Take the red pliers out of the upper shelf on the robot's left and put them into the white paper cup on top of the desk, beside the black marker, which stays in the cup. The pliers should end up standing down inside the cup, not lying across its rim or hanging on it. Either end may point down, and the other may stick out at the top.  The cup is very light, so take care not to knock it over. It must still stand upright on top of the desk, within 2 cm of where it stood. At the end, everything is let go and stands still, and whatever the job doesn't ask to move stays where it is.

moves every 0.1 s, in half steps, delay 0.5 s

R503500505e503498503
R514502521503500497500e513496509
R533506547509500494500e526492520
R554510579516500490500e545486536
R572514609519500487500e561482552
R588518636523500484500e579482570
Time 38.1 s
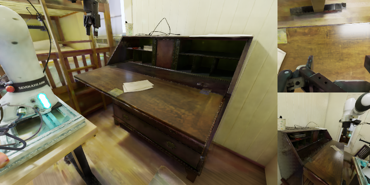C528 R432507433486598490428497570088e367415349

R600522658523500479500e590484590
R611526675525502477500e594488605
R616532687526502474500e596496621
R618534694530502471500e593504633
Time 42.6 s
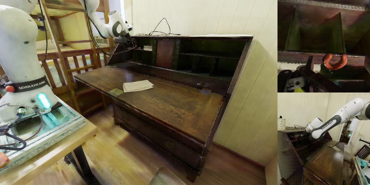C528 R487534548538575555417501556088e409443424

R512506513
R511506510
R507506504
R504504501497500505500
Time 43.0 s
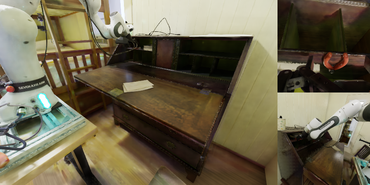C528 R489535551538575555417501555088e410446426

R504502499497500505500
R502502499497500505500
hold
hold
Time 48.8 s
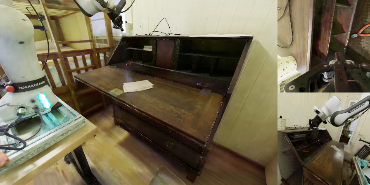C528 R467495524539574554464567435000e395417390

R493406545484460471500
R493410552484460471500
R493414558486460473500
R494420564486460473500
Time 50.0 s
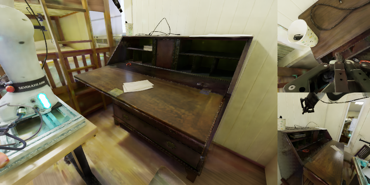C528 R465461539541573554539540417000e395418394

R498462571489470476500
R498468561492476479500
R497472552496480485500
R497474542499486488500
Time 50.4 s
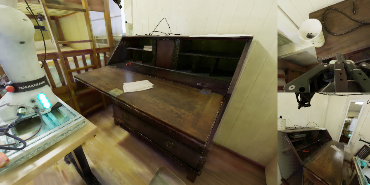C528 R464453547541573554560523424000e398422401

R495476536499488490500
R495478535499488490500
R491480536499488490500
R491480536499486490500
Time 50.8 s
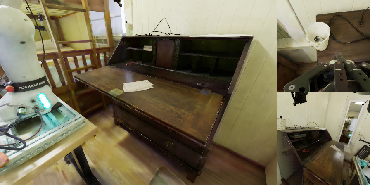C528 R464450555541573554573509432000e400426408

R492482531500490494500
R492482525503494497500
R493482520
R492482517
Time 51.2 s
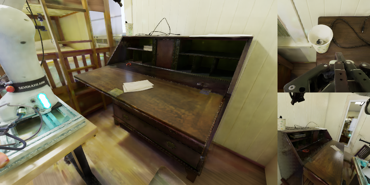C528 R465449558542572555577503437000e401429412

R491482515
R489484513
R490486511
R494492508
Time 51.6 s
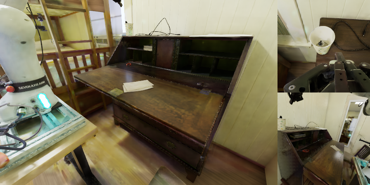C528 R464448560542572555580499440000e402431414

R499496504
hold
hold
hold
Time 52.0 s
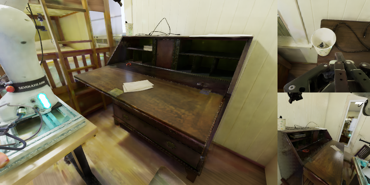C528 R464447561542572556580500440000e402431414

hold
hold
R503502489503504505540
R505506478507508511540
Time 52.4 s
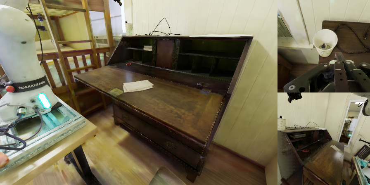C528 R463446562542571556580500440000e402432415

R509514454512518524540
R511522431517528533540
R511528410519536539540
R506532397519538540540
R500540392518540543540
R495548389518540543540
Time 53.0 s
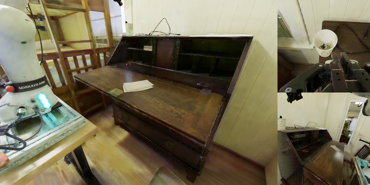C528 R464446562541571557580502439017e402431414

R494554392518540543530
R494558392518540543521
R495564394516542543512
R495566396516542543500
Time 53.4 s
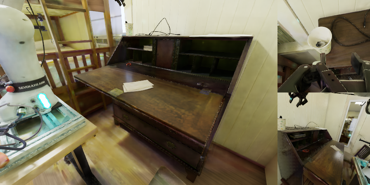C528 R467449556538572558570519431049e402427409

R494568400516542543500
R495570402515542541500
R494574406515544541500
R492574409513544542500
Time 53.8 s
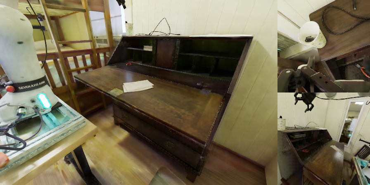C528 R470455544533575558548539422087e399421399

R491578413513544542500
R492578415513544540500
R493580419513544540500
R493582421511546541500
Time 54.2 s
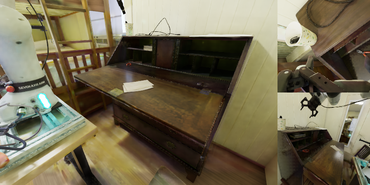C528 R471465533528577557523553418088e397418392

R493582425511546541500
R494582429508546539500
R493584434508546539500
R492584438508546539500
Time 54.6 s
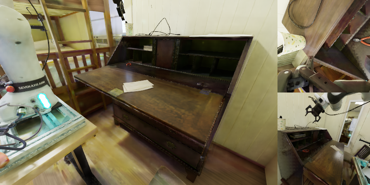C528 R472476525524579557496559420088e395416388

R491586442508546539500
R494586446506548538500
R496590453506548538500
R497592459506548538500
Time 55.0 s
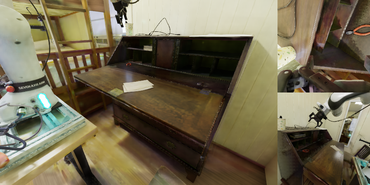C528 R473488517520581556468559426088e395416387

R498596463504548538500
R500598467503548536500
R501600471502550537500
R499600473501550535500
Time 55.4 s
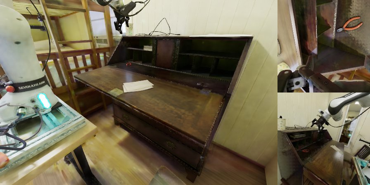C528 R473500511516582555442553437088e395416387

R500602475501550535500
R498602478501548535500
R497574482500536525500
R498574484500536525500
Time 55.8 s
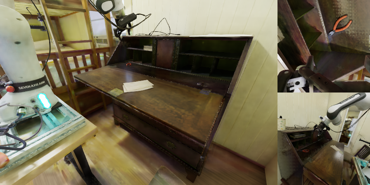C528 R473514508512584554422541453088e398417390

R496576486500538525500
R495562491501532520500
R496564493499532519500
R497560497499530519500
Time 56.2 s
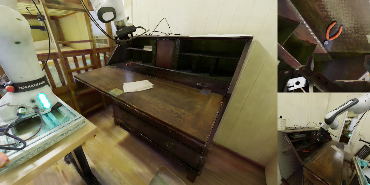C528 R474528506509585551407526472088e401420395

R499556498501528518500
R499550498500526516500
R499536498501520510500
R501528498500518508500
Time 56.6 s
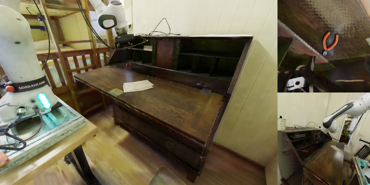C528 R473539504507586550402515487088e404423399

R499522498502516508500
R499520498502516508500
R499520496500514508500
R501522496500514506500
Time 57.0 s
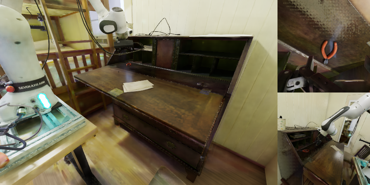C528 R473547504505587549400507497088e407426403

R500522494500514506500
R500520494500512506500
R498514494501510504500
R499506496501508504500
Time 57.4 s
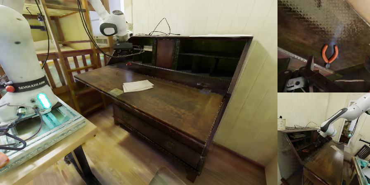C528 R473550505505587549400504503088e408427405

R499502496501508502500
R500500494501506502500
R500500494501506502500
R498500492
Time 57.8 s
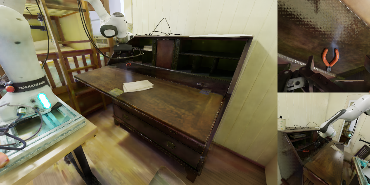C528 R473553504504588548400501506088e409428406

R498502492
R496502493
R496502493
R497500495
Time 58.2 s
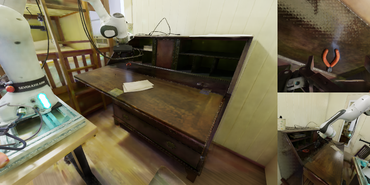C528 R473554505504588548400501508088e409429407

R497500497
R497498497
R498496499
R498496499
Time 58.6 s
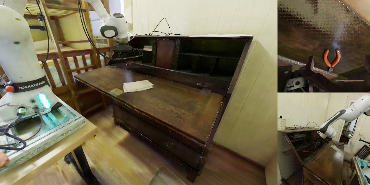C528 R474554504505587548400500510088e410429406

R499496498
R502522514504498499500
R504546530508496500500
R507552533508496498500
R516564552510494497500
R522566567509494495500
R524562576509492495500
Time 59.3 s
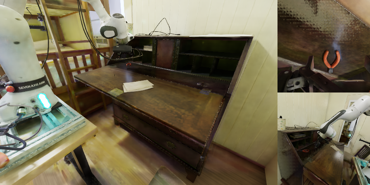C528 R473554504505587548401500510088e410429407

R524552568507494496500
R523542564507494496500
R522532558505496497500
R521526555505496497500
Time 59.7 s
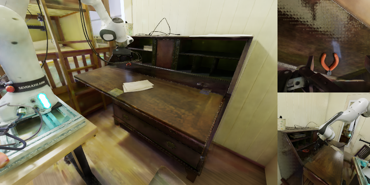C528 R472560507504586551401499510088e413432409

R519522549505496497500
R516520543503496497500
R514518536503496497500
R513518532501496496500
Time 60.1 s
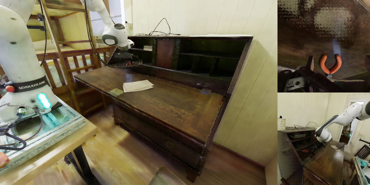C528 R473566515504584554400499509088e418439414

R511516532501496496500
R509516535501494496500
R509516533499496496500
R509516527499496496500
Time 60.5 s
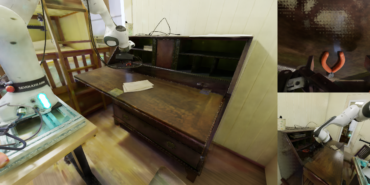C528 R474568519504583555400498509088e420442416

R510516520
R510516516
R510516514
R510514514
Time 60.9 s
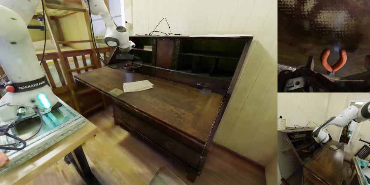C528 R474568522504583556400498509088e420443417

R507514513
R505510509
R503506505
hold
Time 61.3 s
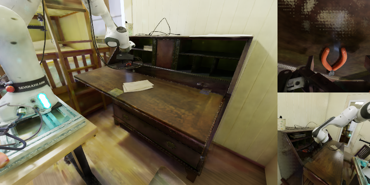C528 R474568523503583556400498508088e420445418

hold
R499496498
R497496497
R495498497
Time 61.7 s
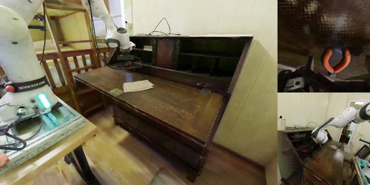C528 R475570525504583556400500507088e420446420

R495498497
R495498497
R495498497
R495498497
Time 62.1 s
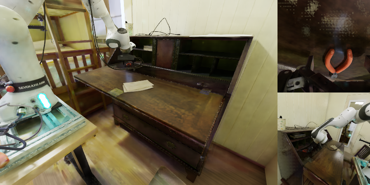C528 R476571525504583556400500508088e421447420

R495498497501498502460
R495498497501498502460
R495498497500498500460
R497496497500500500460
R499496496500500500460
R497498497500500500460
R497500495500500500460
R497500497500500500460
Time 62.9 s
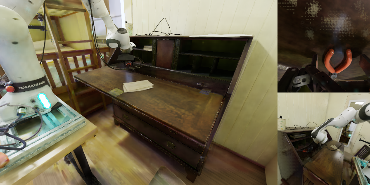C528 R476571525504583556400500507070e421447420

R497500497500500500460
hold
hold
hold
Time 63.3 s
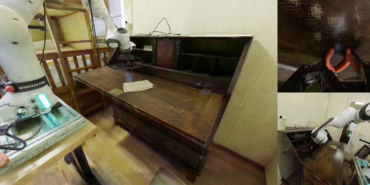C528 R476570525504583556400500507048e420447420

hold
hold
hold
hold
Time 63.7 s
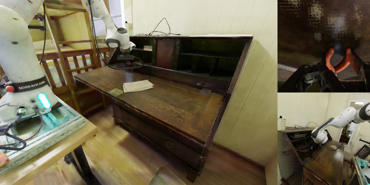C528 R475570525504583556400500507048e420446420

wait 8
R502486499
R501472498499498498490
R499444496500492494490
R496416493501484487490
R489394490501474479490
R484382488499464471490
R479384485498458468490
R477392483497456466490
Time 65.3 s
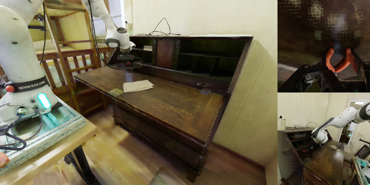C528 R475569525504583556400500507047e420445419

R475402484497456464490
R474408488497456464490
R477410490495456464490
R480408493494458462490
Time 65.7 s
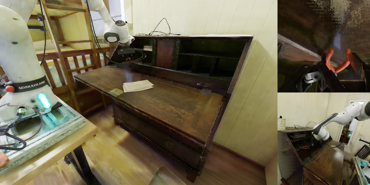C528 R476556525507581558401512496047e416439415

R482408494494458462490
R482406496494458462490
R481406499494458462490
R482406501494458462490
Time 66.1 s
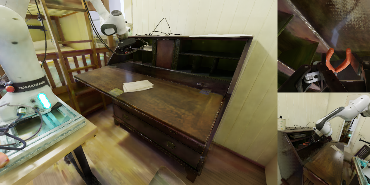C528 R474541524511580559408530475047e411431409

R481406505492458463490
R481406507492458461490
R482406509490460461490
R484406510488460462490
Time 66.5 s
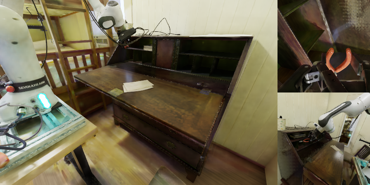C528 R473528523514579560423547457047e406425403

R485406512488462462490
R488404516488462462490
R489402522488462462490
R491400527486462462490
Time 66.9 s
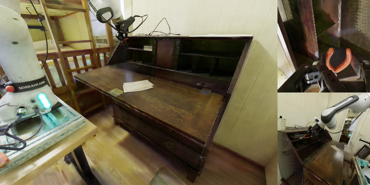C528 R471514525519576562444560443047e402422398

R494400533486462462490
R496400538486464462490
R497400542483464461490
R497402544483466461490
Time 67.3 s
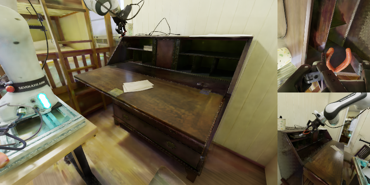C528 R470501526523575563470567432047e398419394

R500402548483466461490
R501404549483466461490
R502406553481468460490
R505410557481468460490
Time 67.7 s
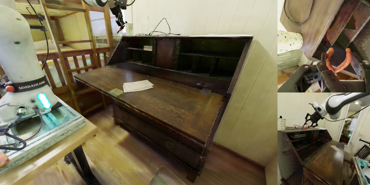C528 R468486530526573563498566425047e396417391

R504416563481468460490
R507422566481468460490
R509430572479470460490
R509434574479470460490
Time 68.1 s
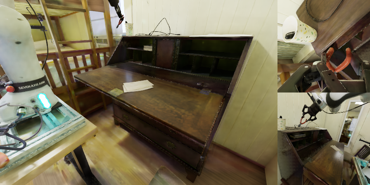C528 R466472536529571564526558423047e395417391

R508440578479472460490
R507446581479472458490
R507458575480476464490
R508470568482480470490
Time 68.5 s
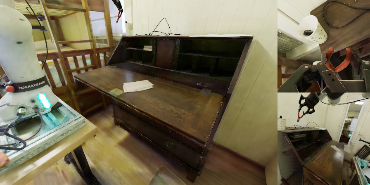C528 R464459541533570563550544425047e395418393

R509480558485486475490
R511484549489490480490
R510488539492494486490
R511490534493494487490
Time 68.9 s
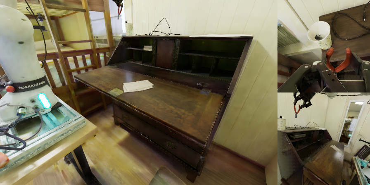C528 R463450549537568563569524432047e397421399

R509492533490494486490
R507494533490494486490
R505494534490496486490
R506496530494498491490
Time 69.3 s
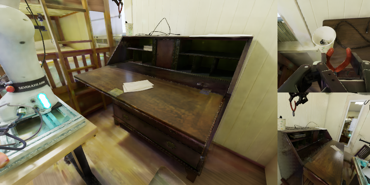C528 R463447556540568562578511438047e399424405

R508496523497502495490
R510498516
R510498514
R509498512
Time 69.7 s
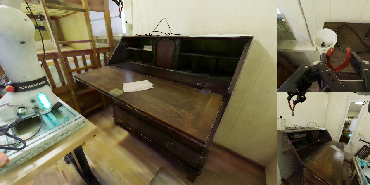C528 R463446558541567562581504442047e400426407

R509498512
R507496513
R507492511
R505490505
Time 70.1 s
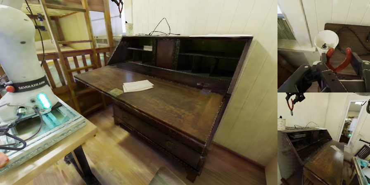C528 R462446560541567562583502444047e400427409

R502492501
R501494498
hold
hold
